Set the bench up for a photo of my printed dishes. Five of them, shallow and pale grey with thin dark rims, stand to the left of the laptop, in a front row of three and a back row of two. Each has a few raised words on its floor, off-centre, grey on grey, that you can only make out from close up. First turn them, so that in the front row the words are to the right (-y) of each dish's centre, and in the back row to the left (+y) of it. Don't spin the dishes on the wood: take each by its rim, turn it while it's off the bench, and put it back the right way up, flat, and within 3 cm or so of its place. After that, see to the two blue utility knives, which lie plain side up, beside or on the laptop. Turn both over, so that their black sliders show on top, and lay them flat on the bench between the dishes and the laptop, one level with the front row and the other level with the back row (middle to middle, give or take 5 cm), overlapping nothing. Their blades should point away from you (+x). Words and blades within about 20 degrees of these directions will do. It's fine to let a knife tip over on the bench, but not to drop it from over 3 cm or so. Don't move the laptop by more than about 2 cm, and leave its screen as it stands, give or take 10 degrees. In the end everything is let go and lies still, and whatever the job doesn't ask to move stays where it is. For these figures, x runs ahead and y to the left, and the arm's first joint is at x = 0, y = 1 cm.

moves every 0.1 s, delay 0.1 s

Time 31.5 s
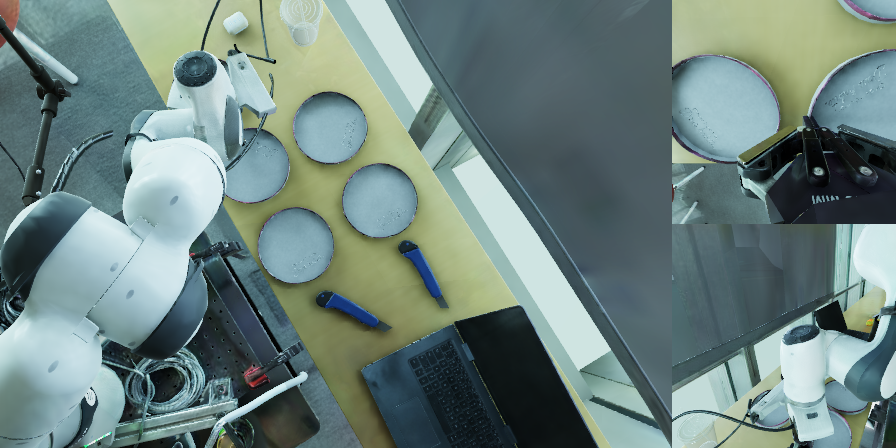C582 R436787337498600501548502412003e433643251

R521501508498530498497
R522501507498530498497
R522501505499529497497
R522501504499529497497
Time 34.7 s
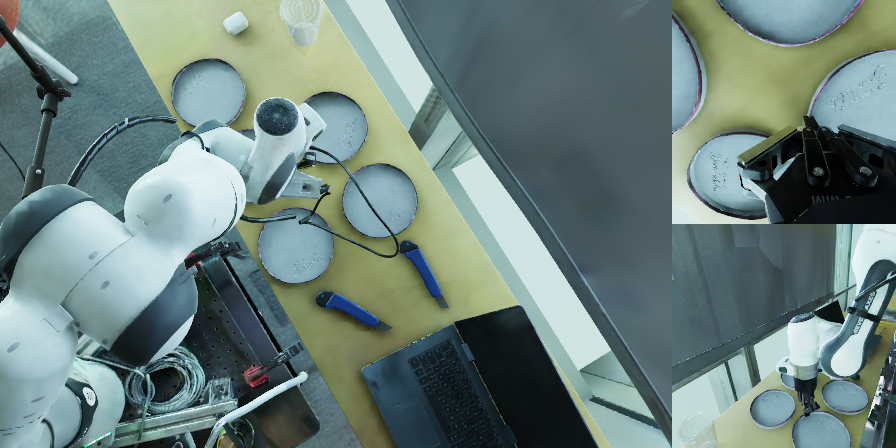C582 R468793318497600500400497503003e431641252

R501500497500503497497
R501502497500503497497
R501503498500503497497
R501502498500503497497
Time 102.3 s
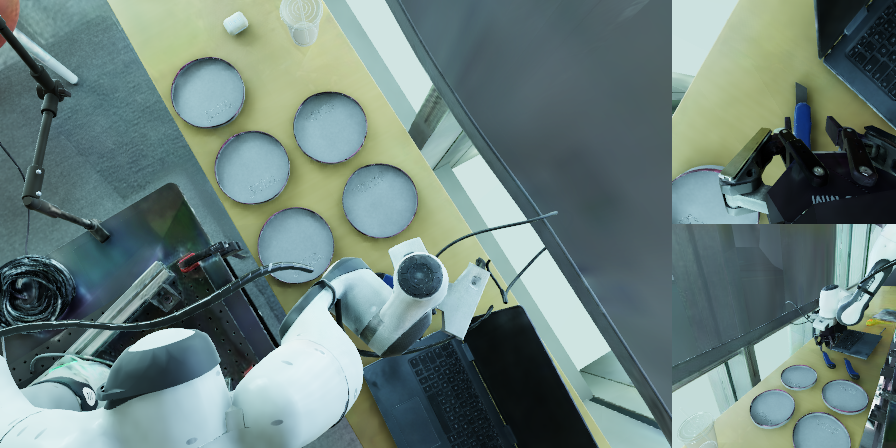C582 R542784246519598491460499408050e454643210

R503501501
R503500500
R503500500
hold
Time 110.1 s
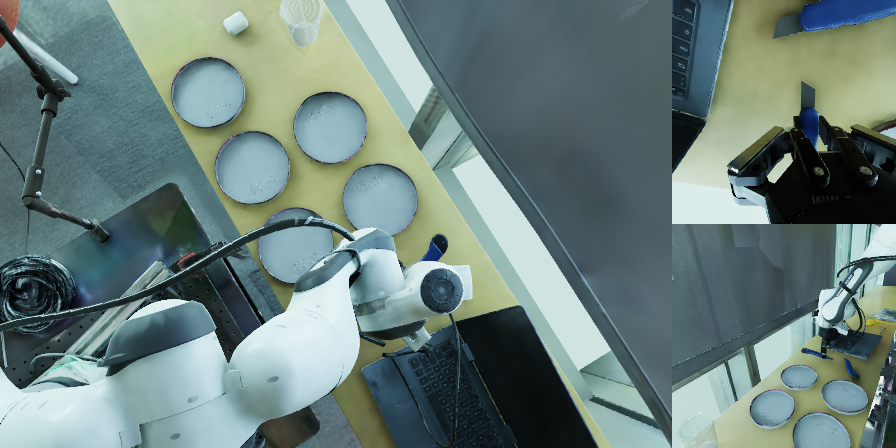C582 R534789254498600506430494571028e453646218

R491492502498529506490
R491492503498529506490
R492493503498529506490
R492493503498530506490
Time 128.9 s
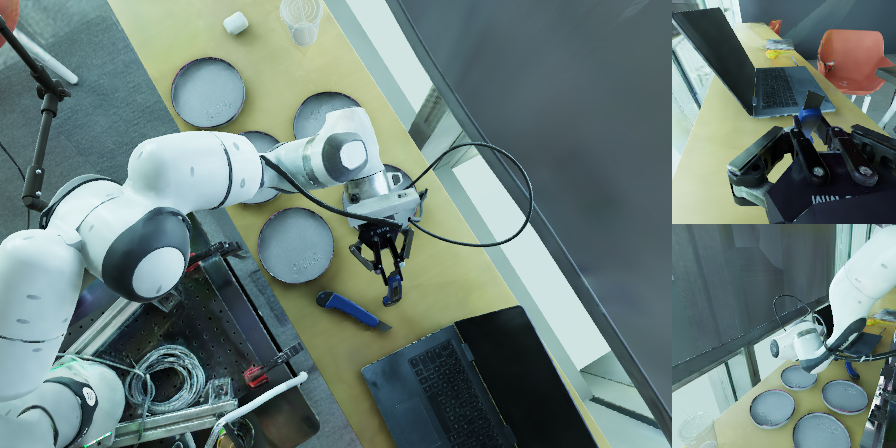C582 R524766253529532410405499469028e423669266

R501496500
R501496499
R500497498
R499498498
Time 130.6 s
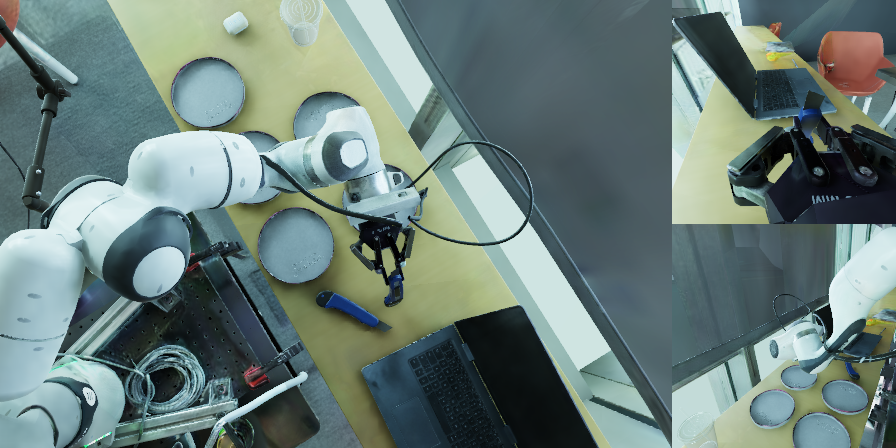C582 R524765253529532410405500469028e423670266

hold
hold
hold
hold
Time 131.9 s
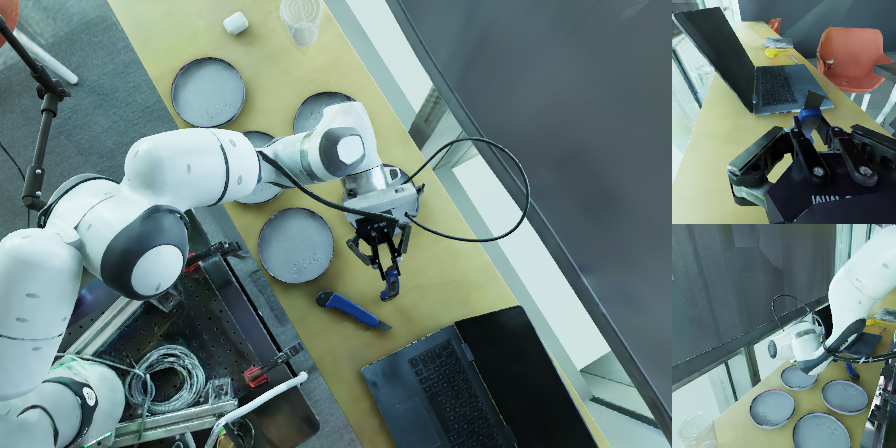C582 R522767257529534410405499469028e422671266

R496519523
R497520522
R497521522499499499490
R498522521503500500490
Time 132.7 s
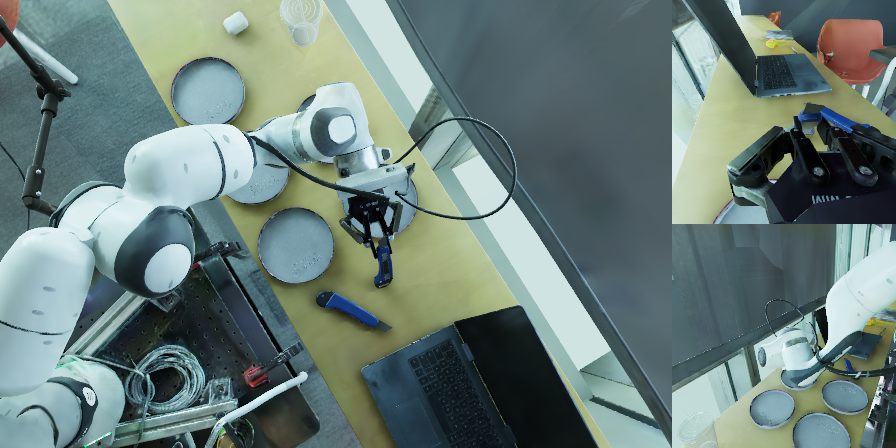C582 R519772268528539412405500470028e423676265

R505520508529506508490
R505518505530508508490e525452480
R504516504530509508490e527453476
R503516505530510507490
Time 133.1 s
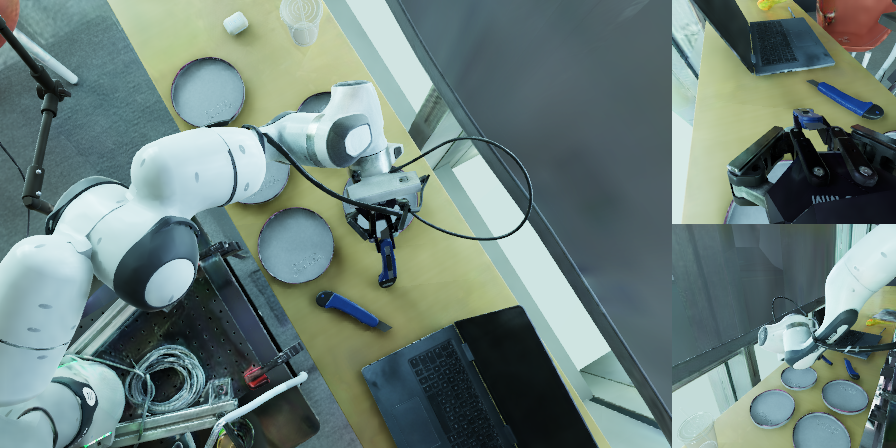C582 R521774270521559422403501475028e427667263

R503517505530511506490
R504518506529512505490
R505519506528512504490
R507519505527514503490
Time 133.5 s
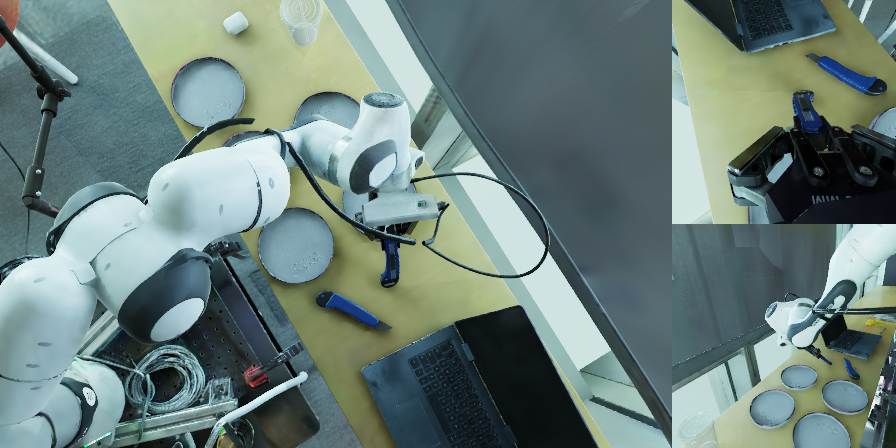C582 R524776272510580440401501486028e434657256

R508519504526515503490
R510519502524517502490
R512519501523518501490
R514519500521519499490
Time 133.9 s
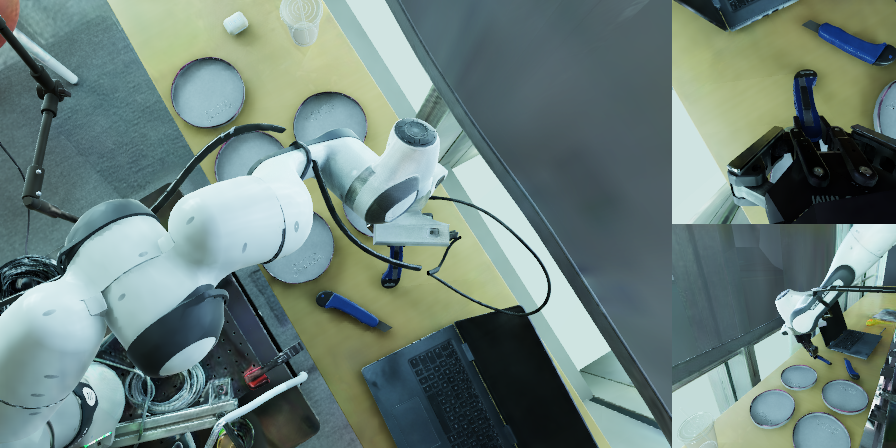C582 R528779274499593464400501504028e440652247

R515519498520520498490
R517518497518522497490
R518518495517524496490
R519517493515526496490
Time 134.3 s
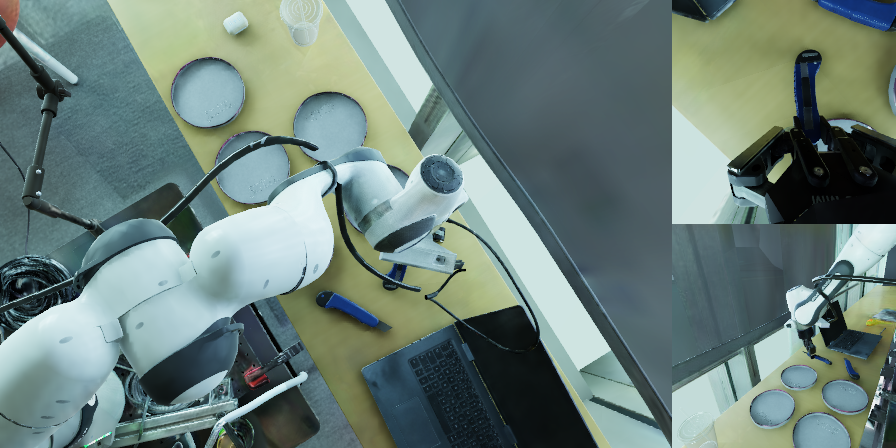C582 R533782274496599483403501524028e444652241

R520518491513526495490
R521518489511527495490
R521520488510528495490
R521521487509528495490
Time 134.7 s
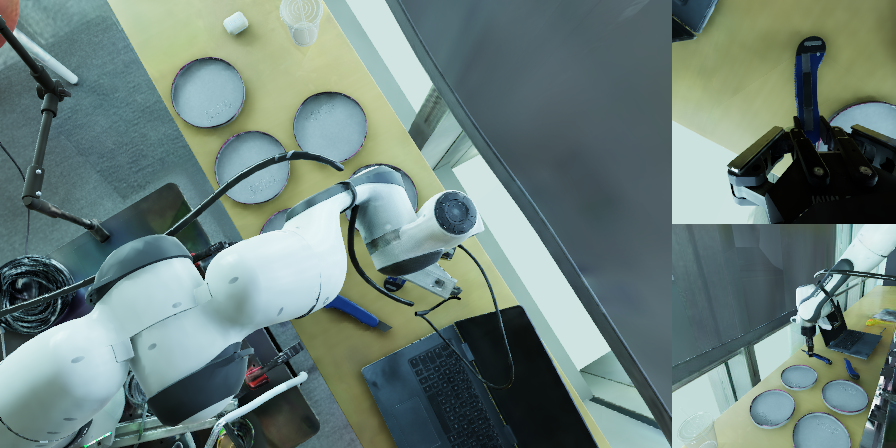C582 R539783272499600496412501548028e447652236

R521523485507529495490
R515522489505521497490
R513522488504519497490
R513521489503518497490
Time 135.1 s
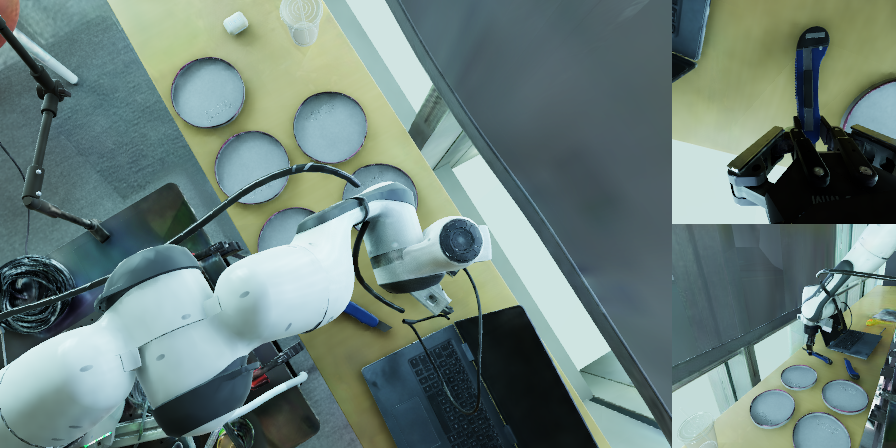C582 R544784268502600503425500567028e449653234

R513521488503518497490
R510519489502514498490
R510519490501512498490
R509519490500511498490
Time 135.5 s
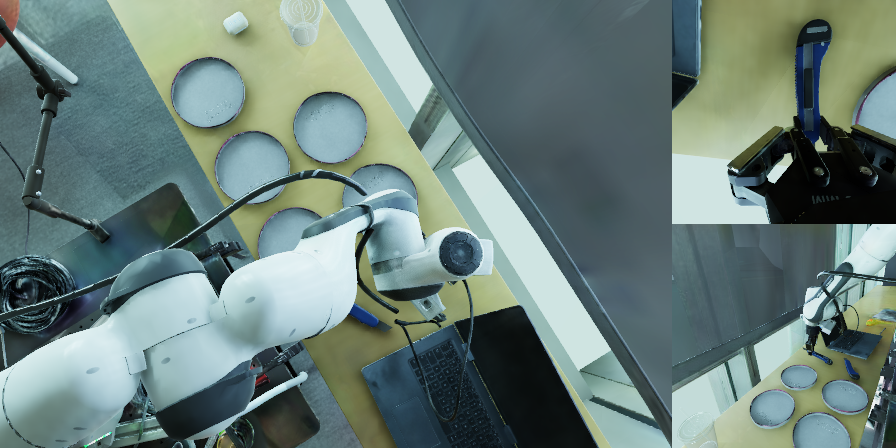C582 R546786266504600505435499576028e450655233

R510520490500511498490
R510520490500510498490
R509521491500508498490
R509521493500507498490
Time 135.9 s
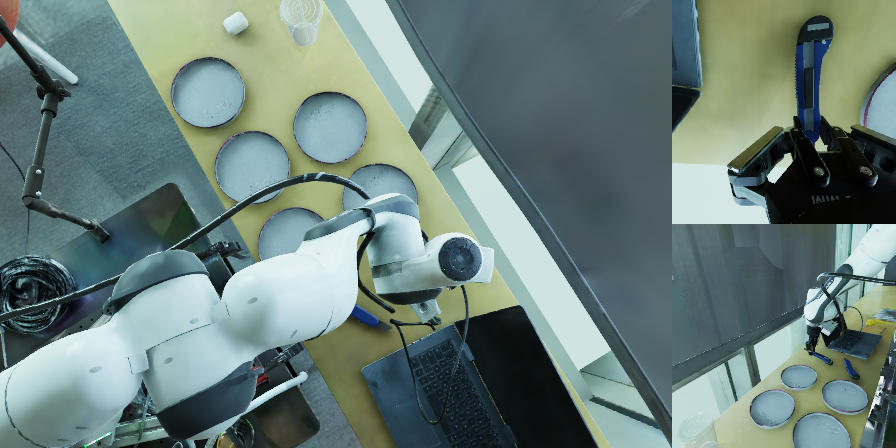C582 R547788265505600505441499581028e450655233

R509519494500505499490
R509517495500504499490
R509515495500503499490
R509514495499503499490
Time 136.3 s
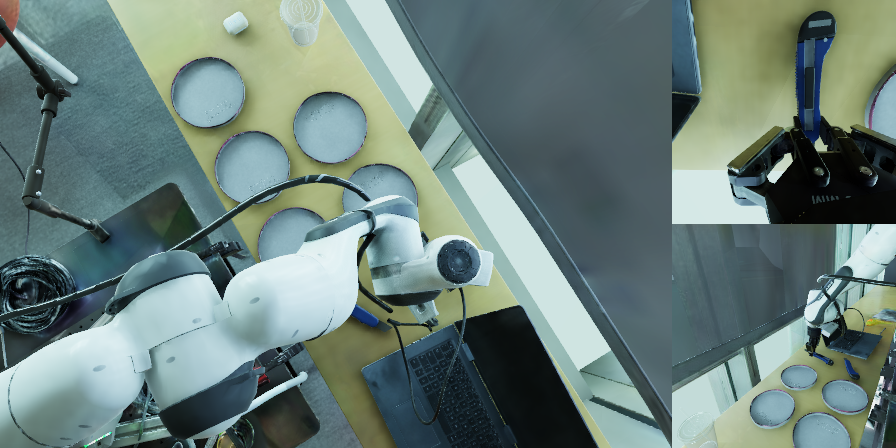C582 R547789264506600505443499582028e450656233

R508514496499503499490
R508514496
R507512496
R506509497
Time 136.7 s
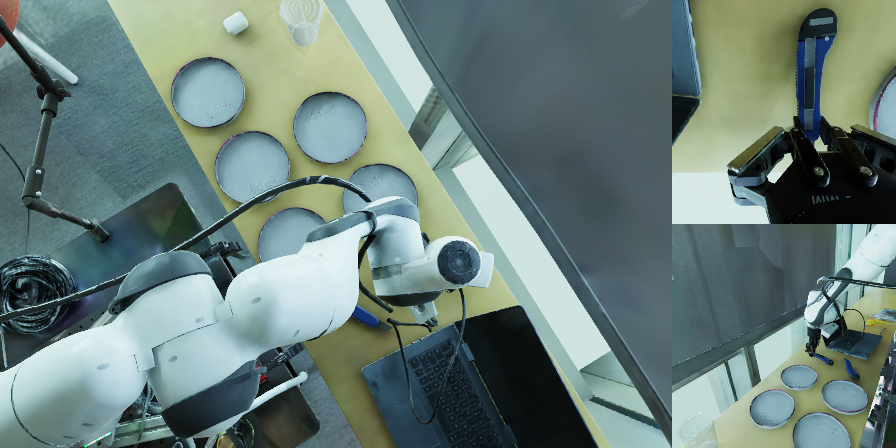C582 R548790264506600505445499583028e451658233

R505505498
R503501500
R502498501
R501496501
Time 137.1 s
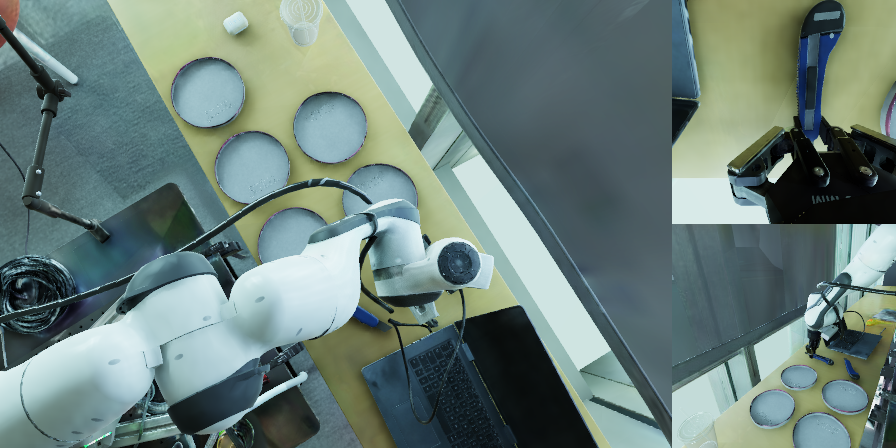C582 R549793263507600504445500584028e451661233

R500496501
R499496500
R498497500
R498497500
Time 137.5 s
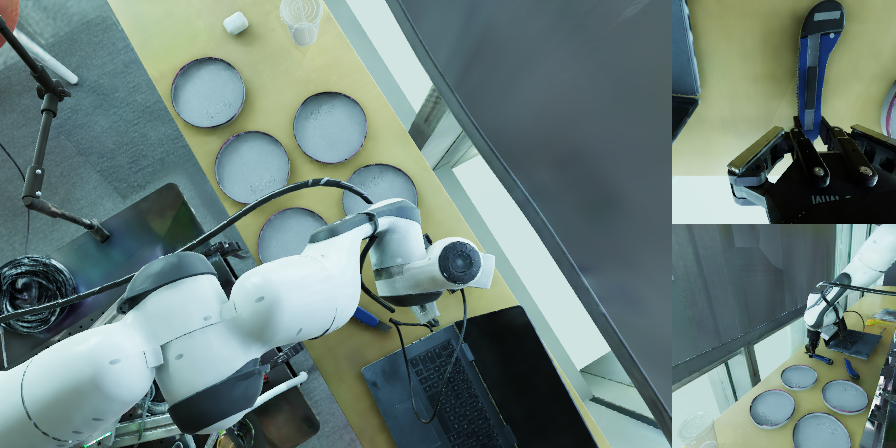C582 R549793263507600504445500584028e451661233

R498497500
R498497500
R498497500
R498497500
R498497500
R498497499
R497498499
R497499499
R496500499
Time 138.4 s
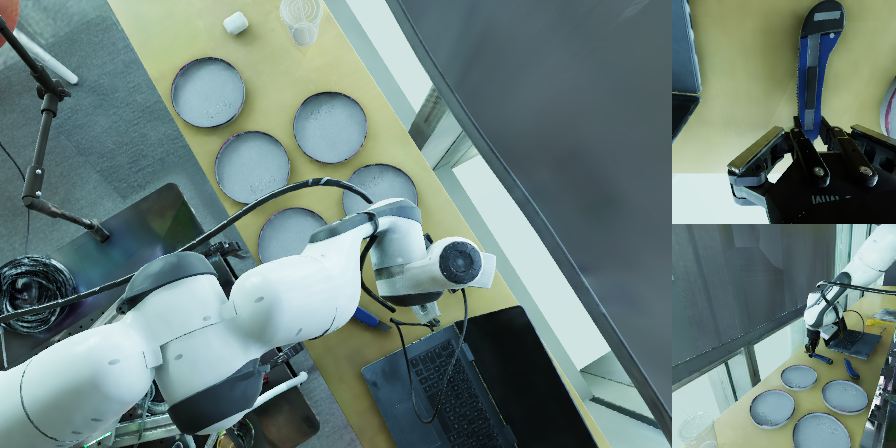C582 R550792264507600505445500584028e451661233

R497500499
R498500499
hold
hold
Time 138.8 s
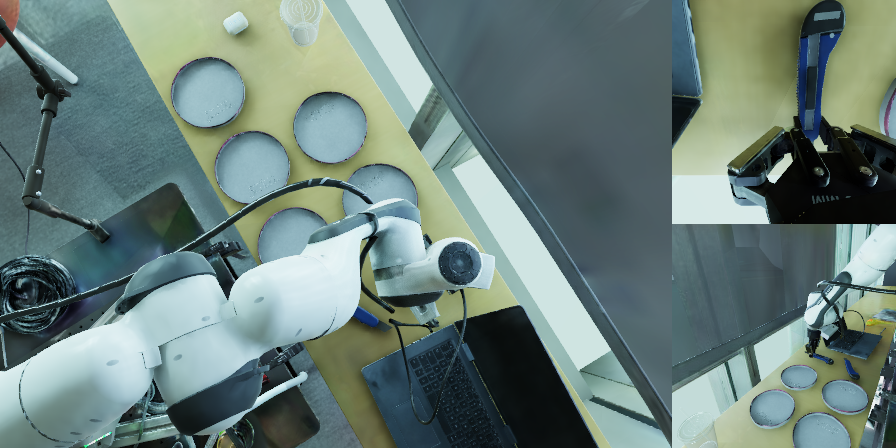C582 R549792263507600504446500584028e451661233

hold
hold
R500500501500499500516
R500499501500499500516
R499494501500499500516
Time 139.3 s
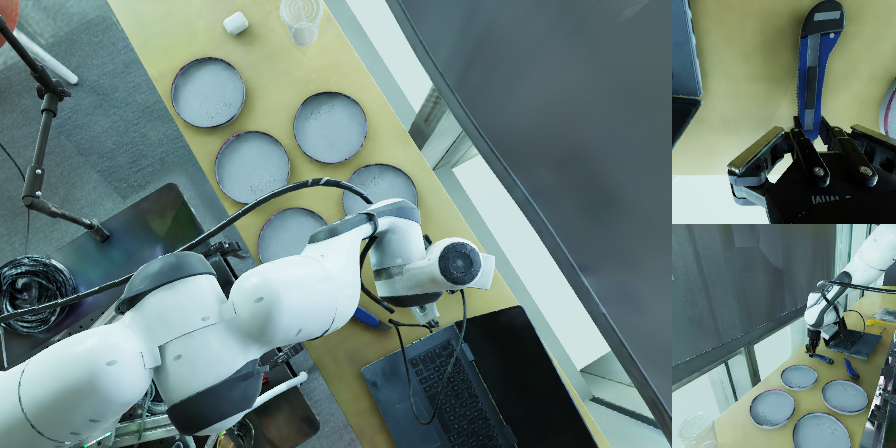C582 R549792263507600504446500584031e451660233

R499490500500500500510
R496481498501502502500
R492474495502504504500
R485470491504509508500
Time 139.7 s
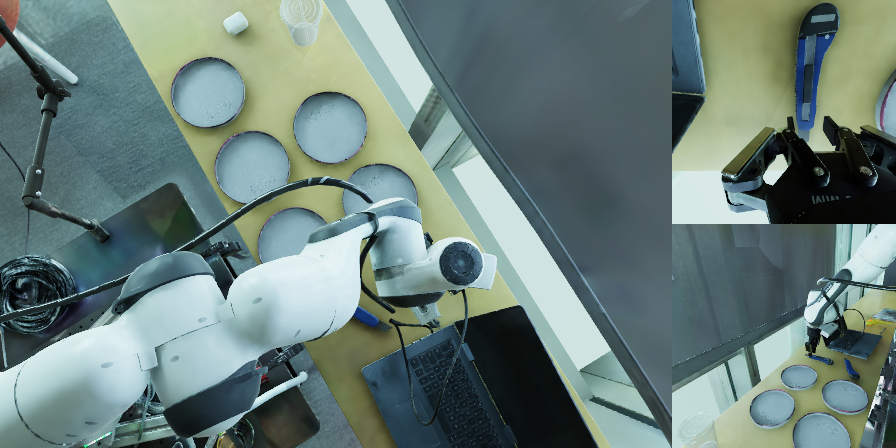C582 R549788263506600505446499584044e451657232

R480469487505514512500
R475473484507517515500
R473477483507519517500
R472483483507520518506
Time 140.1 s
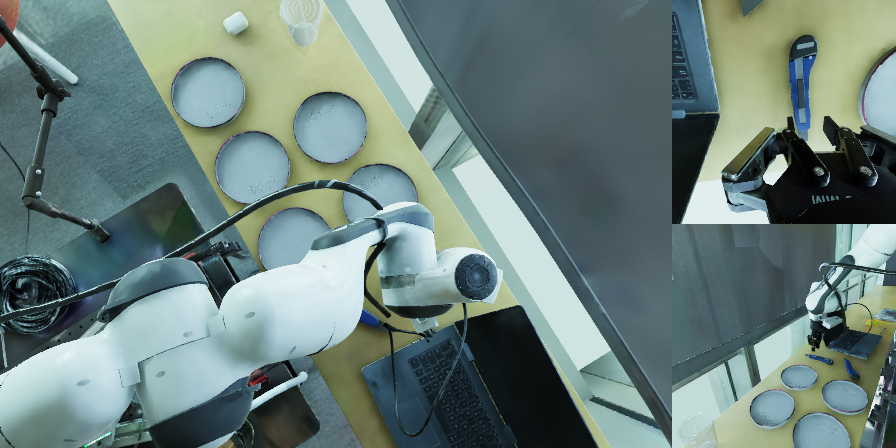C582 R544781259497600508457491590044e450650229

R472487484506521518506
R473490485505521518500
R473492486505521518500
R474494487504521519500
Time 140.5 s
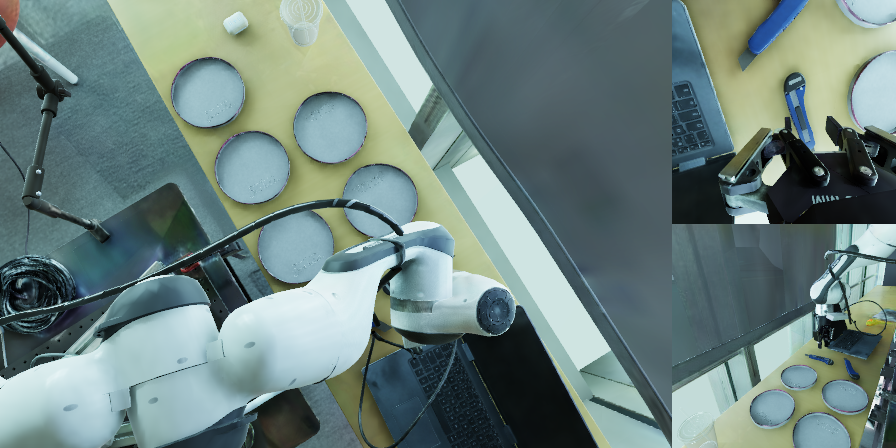C582 R536776253480597514478481596050e451646224

R475496487503521519500
R477499487502520519500
R479501488501520519500
R481504488500520519500
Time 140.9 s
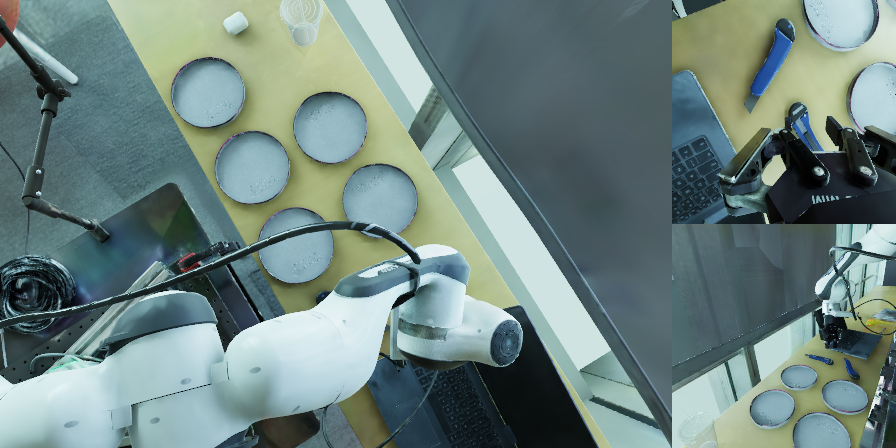C582 R525775246463590522504478598050e452645219

R483507488500520520500
R485513487499519520500
R486518486498518520500
R489522487497517519500
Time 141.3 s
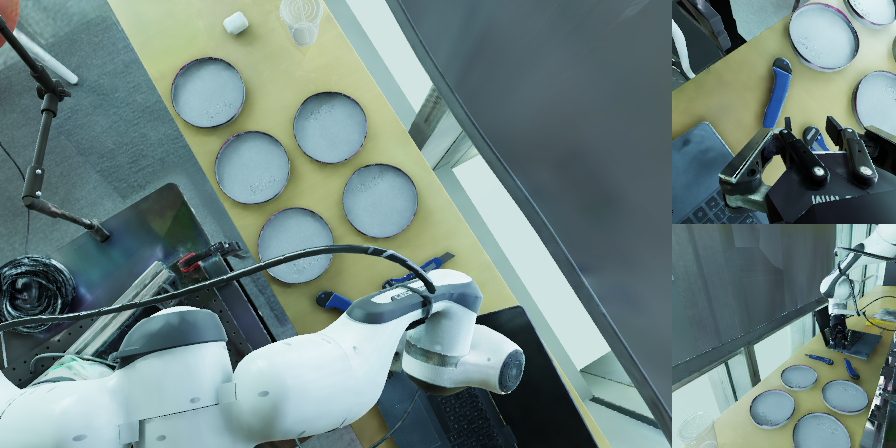C582 R517774241449581528526483595050e454648215

R492523490497515517500
R495522492497512514500
R501518497498509510500
R503516498498507508500
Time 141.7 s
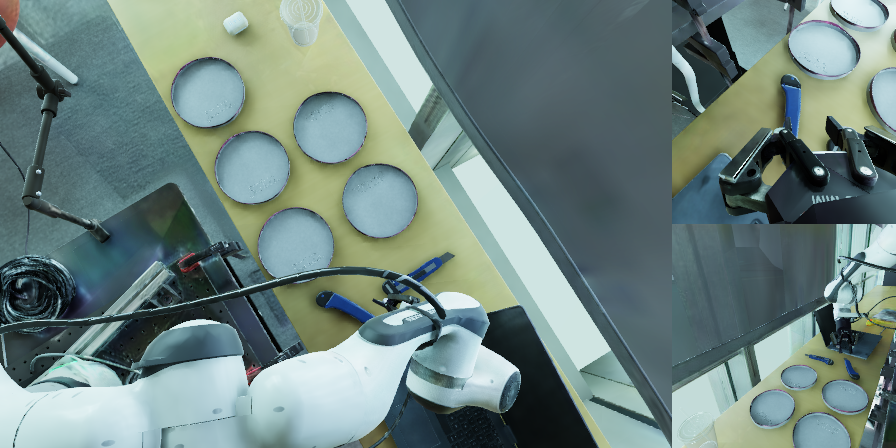C582 R511779237441574533540491591050e457654211

R504514499498506507500
R504513498498506507500
R504514497498506506500
R504514497499506506500
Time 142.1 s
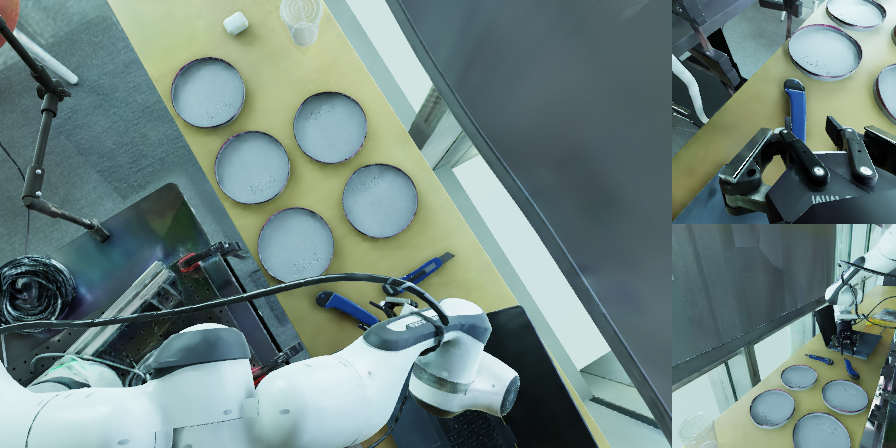C582 R510780236438571534543495590050e458658210

R503514497499505506500
R503514497499505506500
R505513499499504504500
R507512501499503502500
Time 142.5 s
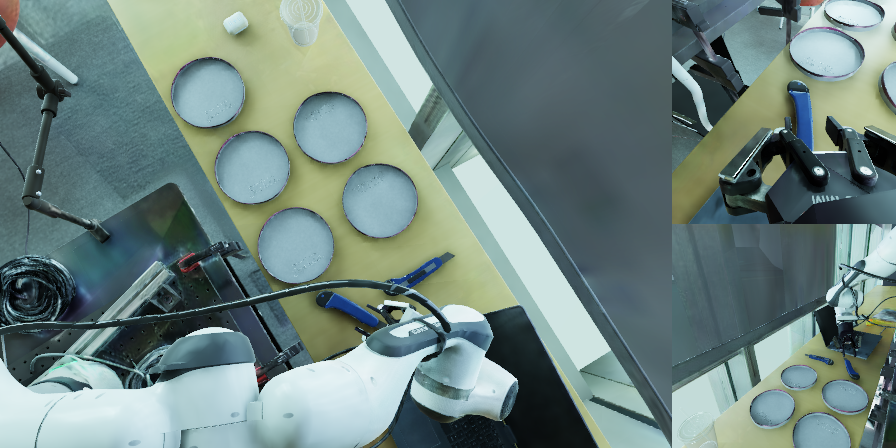C582 R508781234435567535547499588050e458661209

R508510502
R508508502
R507508502
R507508502
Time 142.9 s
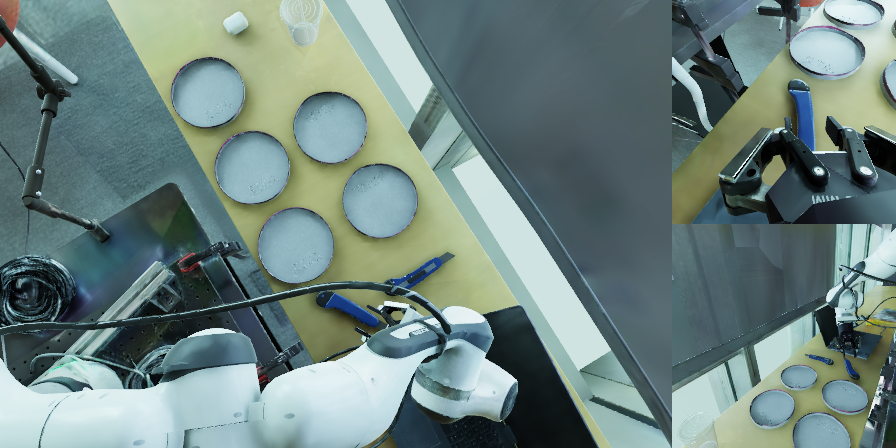C582 R508782234435567535547500588050e458662209

R507508502
R507505501
R507502501
R506498501
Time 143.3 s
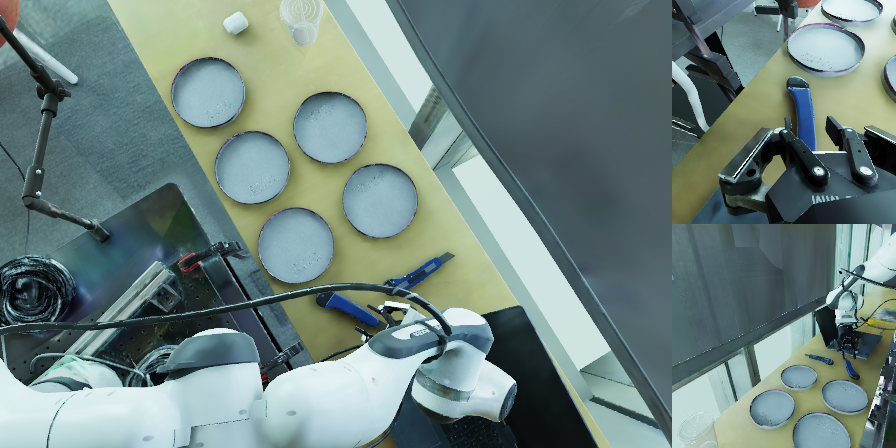C582 R509785234434566536549501587050e459666208

R504497501
R501497501
hold
R498500500
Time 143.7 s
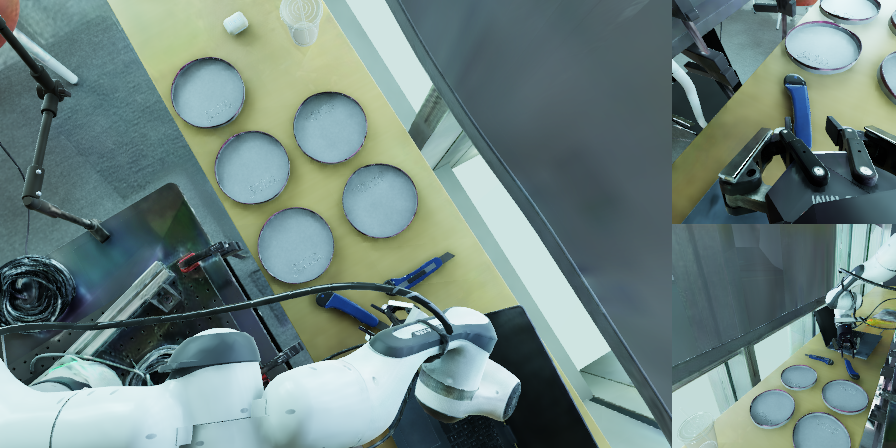C582 R510784235435567536549500587050e459667208

R498500500
R498500499
R498500499
R498500499
R498500500
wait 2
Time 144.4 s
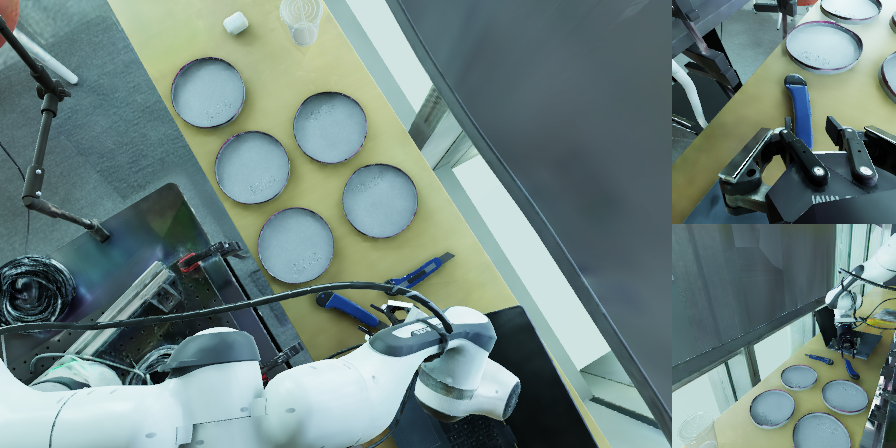C582 R510784235435567536549501587050e459667209

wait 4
R501501500
R502503500
R503509500
R503514500501499500500
R504516500
R505518500
